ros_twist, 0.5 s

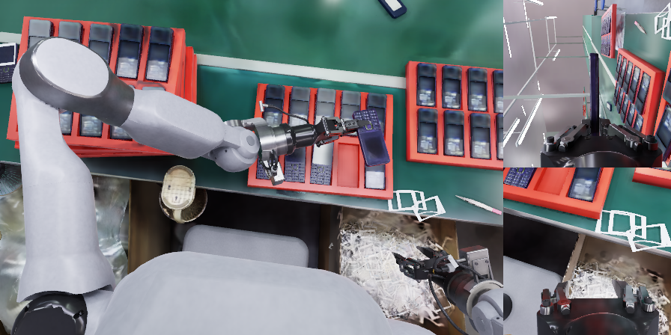R 186 -399 57, 35 19 -92, 34 -94 -7, 63. L 440 -240 202, 34 -94 -6, -2 6 -100, 11. Camera 119 -29 942, 25 3 -97, 13 -99 0

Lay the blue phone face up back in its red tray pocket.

right_twist: {linear: {x: 0.087, y: 0.057, z: 0.202}, angular: {x: 0.00, y: 0.00, z: 0.00}}
right_gripper: {position: 0.063}
left_twist: {linear: {x: 0.000, y: 0.000, z: 0.000}, angular: {x: 0.00, y: 0.00, z: 0.00}}
left_gripper: {position: 0.000}
